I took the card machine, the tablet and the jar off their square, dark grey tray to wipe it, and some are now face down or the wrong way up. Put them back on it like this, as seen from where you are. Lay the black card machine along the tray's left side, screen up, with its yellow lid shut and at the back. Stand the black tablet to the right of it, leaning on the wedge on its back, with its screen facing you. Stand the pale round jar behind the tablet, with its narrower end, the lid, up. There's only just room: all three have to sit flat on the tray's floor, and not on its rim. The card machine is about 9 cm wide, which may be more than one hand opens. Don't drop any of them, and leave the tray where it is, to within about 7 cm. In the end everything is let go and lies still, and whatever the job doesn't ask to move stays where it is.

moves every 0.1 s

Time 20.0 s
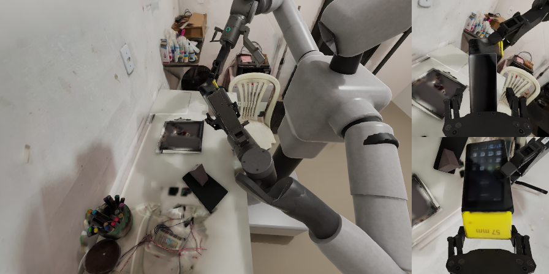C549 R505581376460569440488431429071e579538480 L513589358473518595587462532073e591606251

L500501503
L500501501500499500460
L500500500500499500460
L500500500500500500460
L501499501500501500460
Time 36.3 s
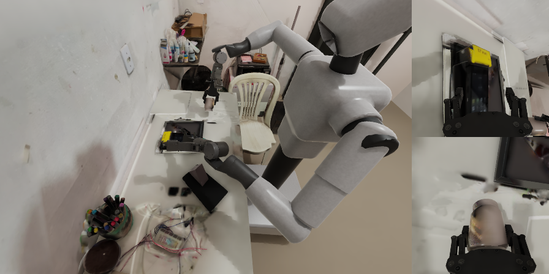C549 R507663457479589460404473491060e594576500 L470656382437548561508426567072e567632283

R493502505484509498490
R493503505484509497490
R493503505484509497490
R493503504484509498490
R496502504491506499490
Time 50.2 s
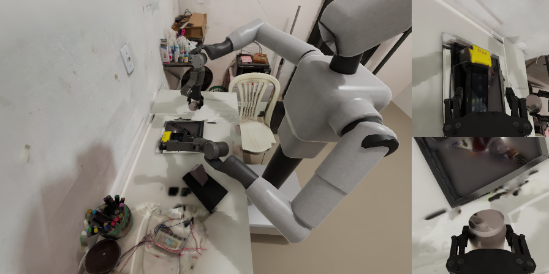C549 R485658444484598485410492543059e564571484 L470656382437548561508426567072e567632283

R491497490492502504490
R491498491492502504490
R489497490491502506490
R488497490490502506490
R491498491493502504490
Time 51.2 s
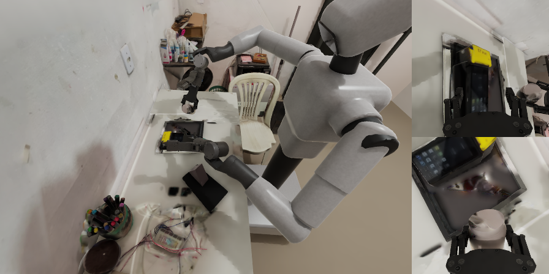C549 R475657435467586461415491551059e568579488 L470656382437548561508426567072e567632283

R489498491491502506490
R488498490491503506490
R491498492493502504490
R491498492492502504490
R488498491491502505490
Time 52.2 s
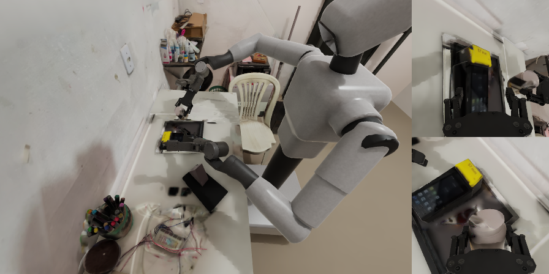C549 R465656427451565442420493560059e569587488 L470656382437548561508426567072e567632283

R491499492492502505490
R491499492492502505490
R489499490491502505490
R489500490492502505490
R490500492493502504490
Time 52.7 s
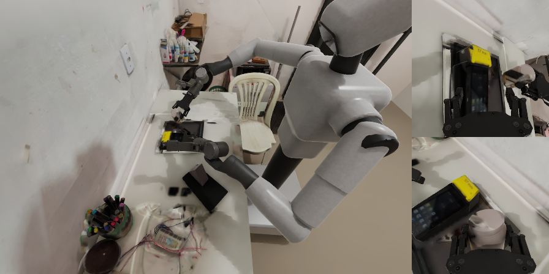C549 R460657422444553436423495563059e568593487 L470656382437548561508426567072e567632283

R491499493493502504490
R492499493493502504490
R492499494494502504490
R492498494494502504490
R493498495494501503490
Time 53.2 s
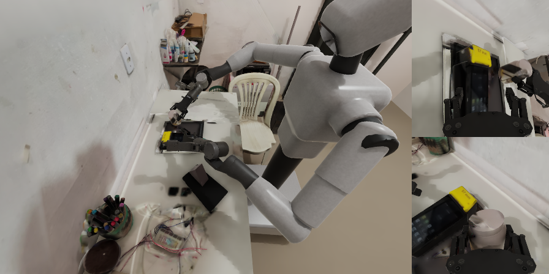C549 R457657420439542433425497566059e567597485 L470656382437548561508426567072e567632283

R494499495495501503490
R495498497496501503490
R496498496497501502490
R495497497497501502490
R495497496496501502490
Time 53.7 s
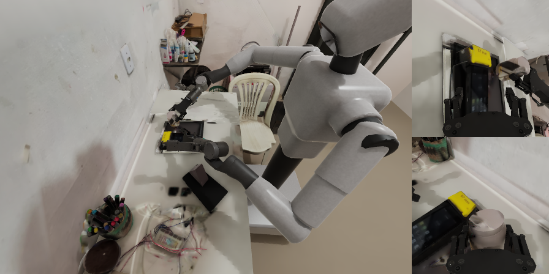C549 R455658418437537431426498567059e566599483 L470656382437548561508426567072e567632283

R495497497496501502490
R496498497497501502490
R496497497497501502490
R496497497497501502490
R496497497497501502490
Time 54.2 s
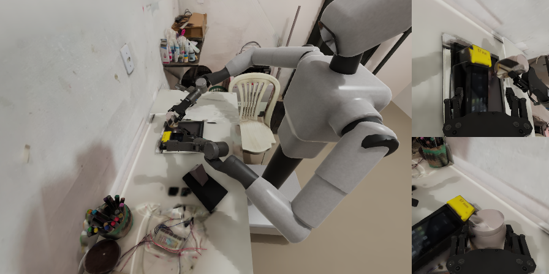C549 R453658417436533431426499568059e565601481 L470656382437548561508426567072e567632283

R497498497497501502490
R497498498497501502490
R496498498497501502490
R496497498497501502490
R496497497497500502490
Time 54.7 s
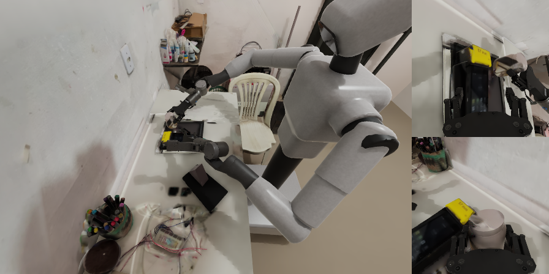C549 R452658416434529430427499569059e565603480 L470656382437548561508426567072e567632283

R496497497497500502490
R497497498
R498497499
R499496500
R499496499
R499496499
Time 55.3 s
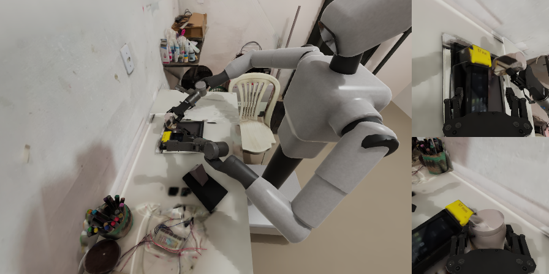C549 R451658415434527430427500569059e564604479 L470656382437548561508426567072e567632283

R499496499
R499498499
hold
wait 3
R500506500498501501490
R500511501496500502490
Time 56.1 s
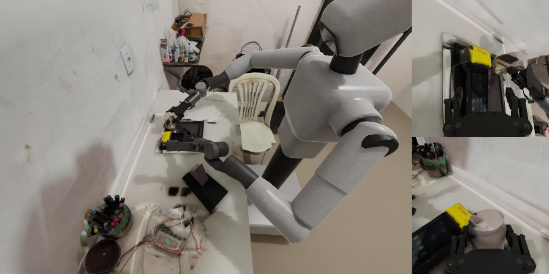C549 R451658415433523429427500569059e564606478 L470656382437548561508426567072e567632283

R501517501495500501490
R500512502497500500490
R500510501499500500490
R499509501499500501490
R500513500
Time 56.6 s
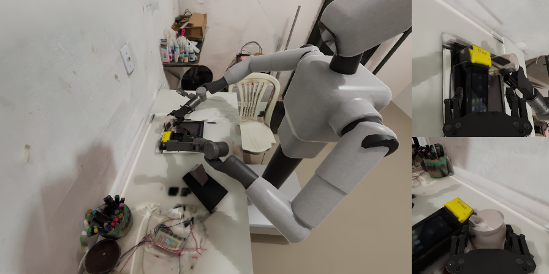C549 R451664415433519428427502568059e563610474 L470656382437548561508426567072e567632283

R500514501
R500508501500501500514
R500503501500501500514
R501501500500500499512
R502502500
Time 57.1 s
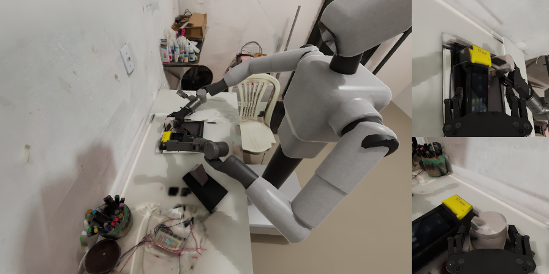C549 R451666415433519429428503569071e563612473 L470656382437548561508426567072e567632283

R501503500
hold
hold
R505499504
R509497509
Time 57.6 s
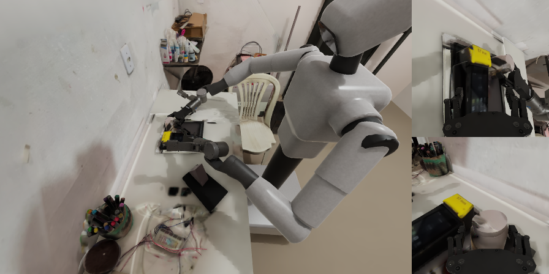C549 R452666416433519429428503569071e563612474 L470656382437548561508426567072e567632283

R510497512
R507498507
R507498506
R509498509
R510497512
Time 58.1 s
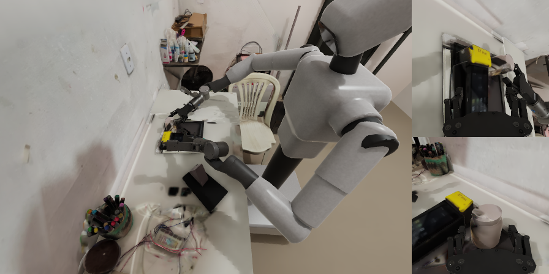C549 R456664421433519429428503569071e567609479 L470656382437548561508426567072e567632283

R508498508
R509498506
R511498507
R512498509
R510499506
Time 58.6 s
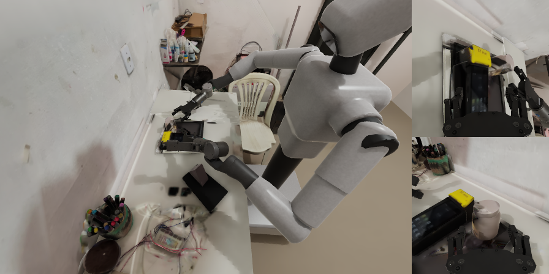C549 R460662425433519429428503569071e572607484 L470656382437548561508426567072e567632283

R511500501
R514500499
R516500498500501499500
R516500498
R517500496
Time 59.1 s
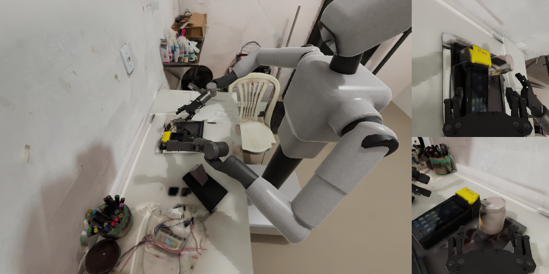C549 R467661425432520430429503570071e576605488 L470656382437548561508426567072e567632283

R517501497499501499500
R513500498
R513501497
R514500496500500499500
R516501495
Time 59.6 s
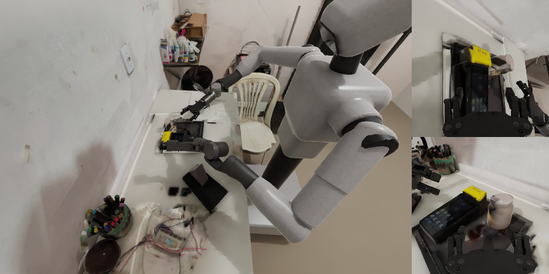C549 R473661424431520430430504571071e581603491 L470656382437548561508426567072e567632283

R516501495500501499500
R516501495
R517500495499501499500
R516500495
R512501496
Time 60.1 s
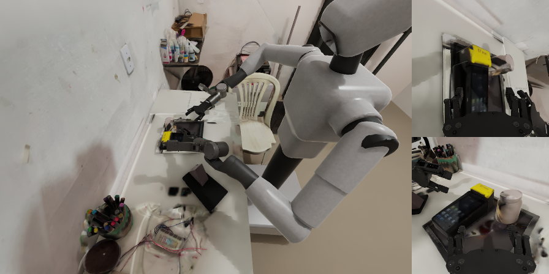C549 R480660422430520432431506572071e586601494 L470656382437548561508426567072e567632283

R512501496500501499500
R514500497
R517501495499501498500
R516501495
R516500495
